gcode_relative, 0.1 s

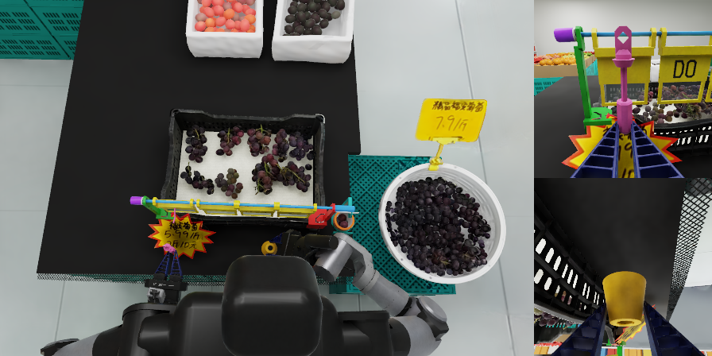R 237 -38 113, 16 53 -83, -97 24 -4, 41. L 210 255 204, 99 -10 8, -10 -100 1, 15. Camera 79 -8 1394, 29 -1 -96, 1 -100 2

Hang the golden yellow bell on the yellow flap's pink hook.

T1 G91 G1 X-6.3 Y8.7 Z21.7 A4.8 B-1.9 C2.7 S23.7
T2 G91 G1 X0.0 Y-5.7 Z-3.4 A0.0 B0.0 C0.0 S0.0
